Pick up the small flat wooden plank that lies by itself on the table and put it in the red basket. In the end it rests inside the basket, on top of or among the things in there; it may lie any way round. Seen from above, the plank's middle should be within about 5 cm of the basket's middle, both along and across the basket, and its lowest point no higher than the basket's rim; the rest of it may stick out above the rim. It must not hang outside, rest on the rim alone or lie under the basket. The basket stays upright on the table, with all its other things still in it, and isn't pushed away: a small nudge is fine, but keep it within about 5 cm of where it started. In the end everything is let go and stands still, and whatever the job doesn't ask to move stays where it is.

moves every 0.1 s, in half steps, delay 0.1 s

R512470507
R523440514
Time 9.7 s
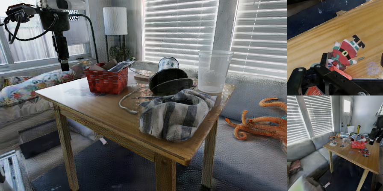C522 R433528387493599512451486586088e376445279

R550410529496500498500
R574392541492500497500
R591410550490500497500
R597436554488502499500
R599460554488500501500
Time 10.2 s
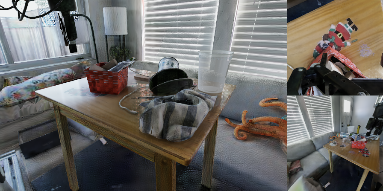C522 R444513395497599512451488586088e381441286

R599480554486500501500
R599488554488498501500
R599492554488496501500
R576492541492496501500
R578494541494496500500
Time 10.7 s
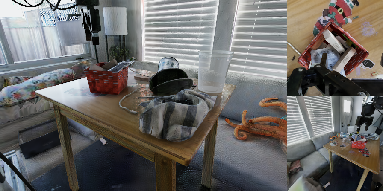C522 R459512404496600507452492587088e392434300

R581492543494496498500
R591492548494496496500
R574492539494496498500
R579496543494496498500
R585496548494496498500
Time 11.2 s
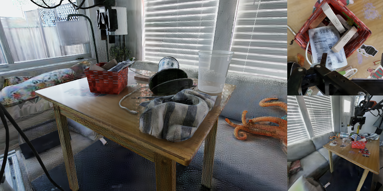C522 R470511411498600504451495587088e402432311

R595496552494496498500
R576496541
R577500543494498498500
R579504543494498498500
R581502543494498498500
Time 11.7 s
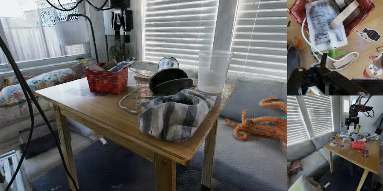C522 R482512419499600503451497587088e412432320

R572502537494498498500
R564508532
R554510528
R547510521
R543508517
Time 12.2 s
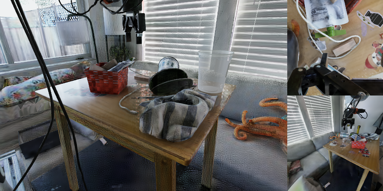C522 R491515425500600502451499587088e420434327

R537506514
R533504510
R532504508
R532504508
R532504508
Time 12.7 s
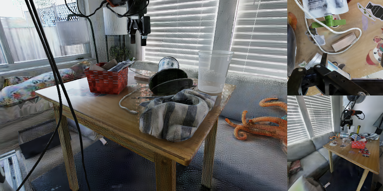C522 R495516427500600501451499587088e424435330

R528502506
R524500504
R520498499
R516496497
R514496495
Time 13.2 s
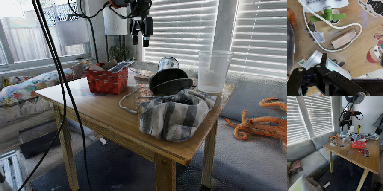C522 R496517428499600501451499587088e425436331

R514496495
R512498495
R506500496
hold
hold
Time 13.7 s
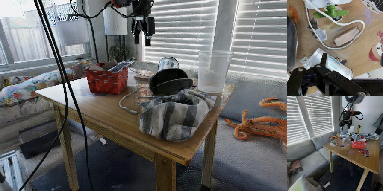C522 R498517428500600500451500587088e426436332

hold
hold
hold
R500510502498514504460
R504520502497528508460
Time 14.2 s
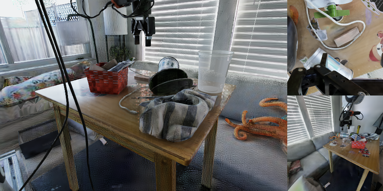C522 R498517427500600500451500587085e427436332

R506530504497542512460
R507536508497548514460
R507538512497552516460
R505536514499554518460
R503534514499556518460
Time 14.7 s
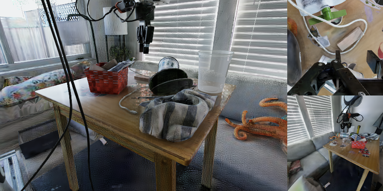C522 R500523427494600497473501596040e431438335

R503532514499556518460
R501532514499556518469
R499532514499556518478
R497534514499556518487
R497534514499556516500
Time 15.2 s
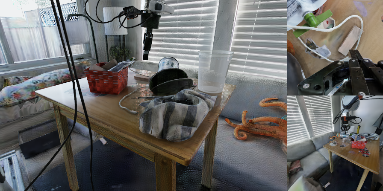C522 R501529428484599498503502600000e436441338

R497534512499558516500
R495532512499558516500
R497532514499558516500
R497532514499556516500
R497524514501542512500
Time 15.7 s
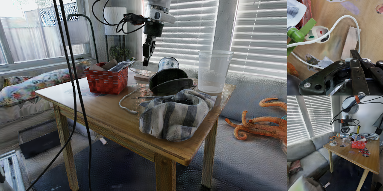C522 R501536428475597501533507594000e439443340

R497522514501532508500
R499520514504524504500
R497520514504522504500
R497522514504520504500
R495524510504520504500
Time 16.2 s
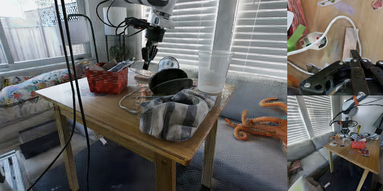C522 R501539429472596503543510590000e441444341

R495524510504518502500
R495518508504516502500
R494512506504514500500
R494508506504512500500
R494506506504512500500
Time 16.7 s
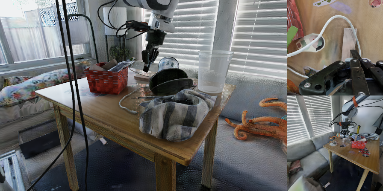C522 R501541430472596504545510589000e442445342

R494506504504512500500
R494506504504512500500
R492504501502510500500
R492502497
R492496497
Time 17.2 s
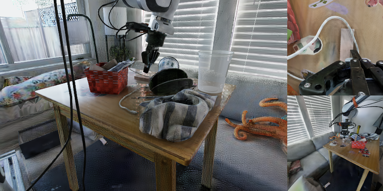C522 R501543430471596506549509586000e442445341

R494494498
R494492498
R496494498
hold
hold
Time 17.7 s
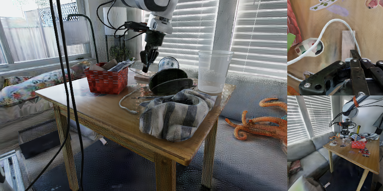C522 R500542430472596507550509586000e440444341

R502504500
R502504502
R502502502
R502502502
R502502502
R502502502
R502502502
R502502502
R502514500
R502526498
R500532498
R500534498
R500526498
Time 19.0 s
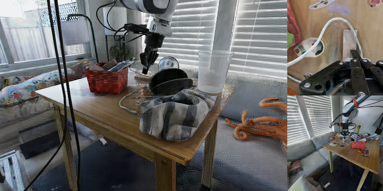C522 R500546429472596507551509586000e441444341

R502518498
R500510494
R501506488
R499506482
R498506474
R498506468
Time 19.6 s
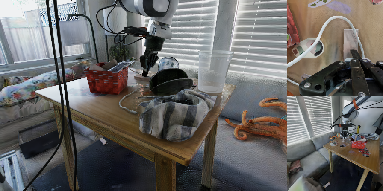C522 R500547429472596507551509585000e441444341

R496506464
R496506464
R494506466
R494500472
R494494476
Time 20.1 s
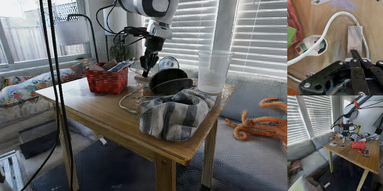C522 R500546427472596507552509585000e440443340

R489486479500496502537
R485480481502494502537
R487480481502494502534
R487482483502496502525
R489486483500496502517
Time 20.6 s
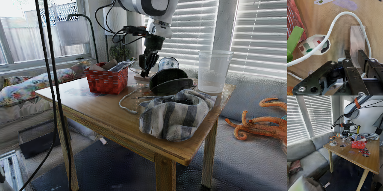C522 R500545426473596507551508585029e439442339

R489488485500496502508
R491490485
R491492485
R493492488
R495492490
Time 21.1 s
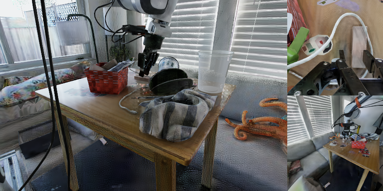C522 R499545425472596507550509586037e438442338

R496494494
R496498498
hold
R498502504
R500502504
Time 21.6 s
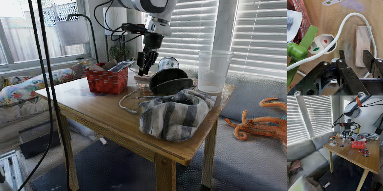C522 R498544423472596506550509586037e437441337

R502502504
R504502502
R504502502
R504502502
R502502502
R502502504
R502502504
R503502512490498507500
R503502518483496511500
R506502524479496513500
R515510523482498507500
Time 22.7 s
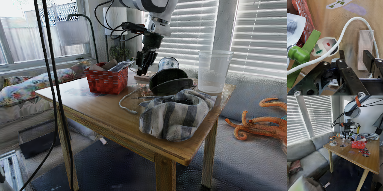C522 R496543424467594503547514587037e439443339

R519520517486500503500
R519520511488500499500
R516520507490500497500
R514520505490500495500
R512514503492502495500
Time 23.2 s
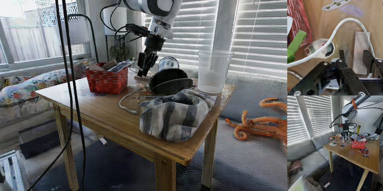C522 R497546426464593500546518587037e443446342

R512514501492502495500
R512514501492502495500
R512512501492502495500
R512512501492502495500
R512512501492502495500
R512512501492500495500
R510512501492500495500
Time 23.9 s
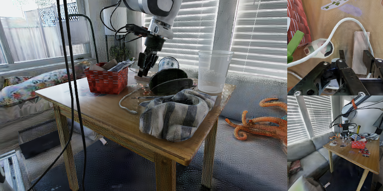C522 R498546427465594498547519586037e443446343

R508512499
R506512496
R504512496
R504512496
R504512496
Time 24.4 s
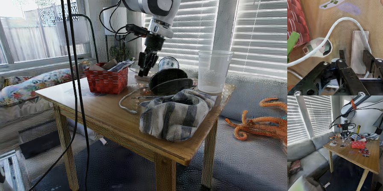C522 R498546427466594497547520586037e444447344

R504512496
R504512496
R504512496
R504512496
R504512496
R503512492492498503500
R503512490484496505500
R501510486480494507500
R499510482478494507500
R498512476482496505500
R496512470488498503500
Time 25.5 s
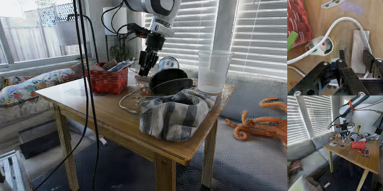C522 R498545427464593488544528585037e446450347

R494514468492498503500
R492514463494498504500
R492514461494498504500
R492514461494498502500
R492504463
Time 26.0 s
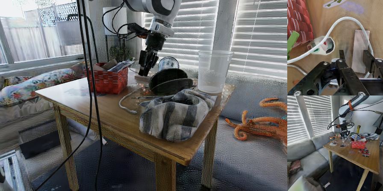C522 R498545426464592487544529585037e446451348

R492492465498500500500
R496490472506502496500
R499490478514504493500
R501490486521506489500
R495488488520504493500
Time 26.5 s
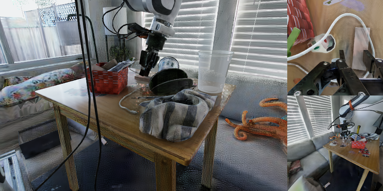C522 R500545426466594490546526585037e445449346

R489490491529506492500
R484492495537506490500
R482490493533504492500
R477486482522502495500
R475480482516500499500
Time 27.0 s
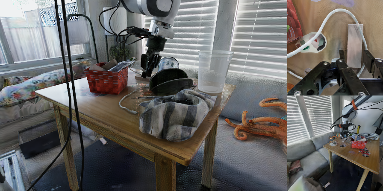C522 R501547426472596502551513585037e442445342

R477476488512500501500
R480476493512498501500
R482476493512498501500
R485478491510498501500
R487484489506500500500
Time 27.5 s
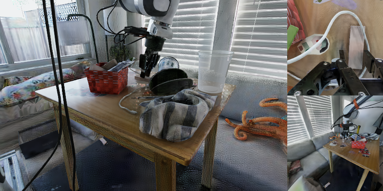C522 R500545426471596506551509586037e440443340

R490492493
R494498498
R498504502
R500506504
R502504506
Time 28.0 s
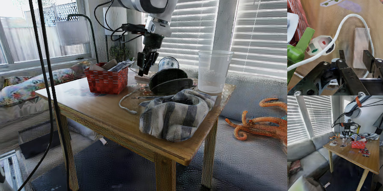C522 R498544424472596507551509586037e438441338

R504502506
R504502506
R504502506
R506502506
R506502504
R506502504
R513504515499504492500
R519504521497506484500
R519504519495508484500
R511508511493506486500
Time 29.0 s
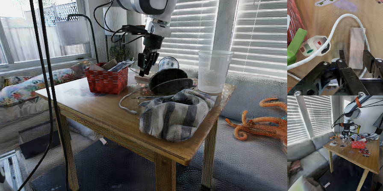C522 R500545427476597509553505585037e438442338

R506514504495504492500
R504518498494502494500
R502524494494502496500
R503524492494502496500
R501526492494502496500
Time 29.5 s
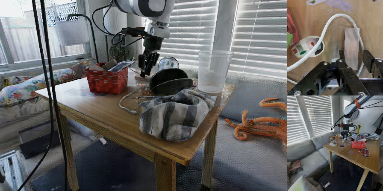C522 R501547428477597509553505584037e438442339

R499518492494502496500
R499512490494502494500
R497508490494502494500
R497504490494502494500
R497504490494502496500
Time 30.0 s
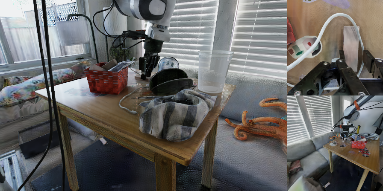C522 R501549429478597509554504584037e439443340

R495504488494502496500
R495502490494502496500
R497500490
R497498492
R497498492
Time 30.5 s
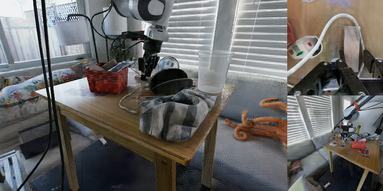C522 R501550428480598507554505584037e439443340

R497498492
R499498492
R500498496
hold
hold
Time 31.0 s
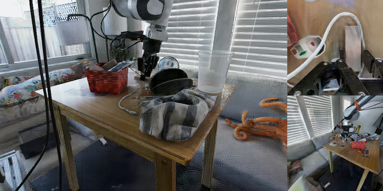C522 R501549427480598507555506584037e438442340

hold
hold
R500500502500498500463
R500500502500498500463
R500500502500498500466
R502502500500498500475
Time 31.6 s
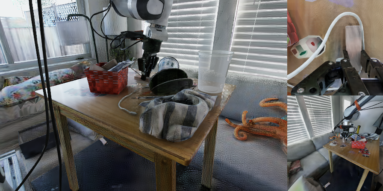C522 R501549427480598507555505584025e438442339

R502502500500498500475
R502502500500498500475
R502502502
R502502502
R502502502
R502502502
R502498494500494502490
R503496488500488502490
R503490482500486502490
R503484480500484502490
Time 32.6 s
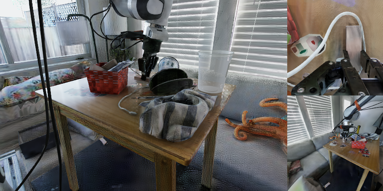C522 R501549427480598506551505586025e438442339

R507466478500490502490
R509450481500494502490
R511432485
R513420489
R510436493
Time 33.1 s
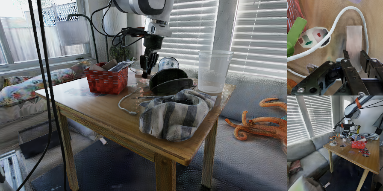C522 R502543424480598505547505588025e437441338

R506456494
R502476494
R500488494
R500490494
R500490496
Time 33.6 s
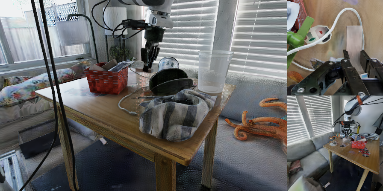C522 R503539424480598505547505588025e436441337

R502490496
R502492500
R500494502
R498498504
R496500504
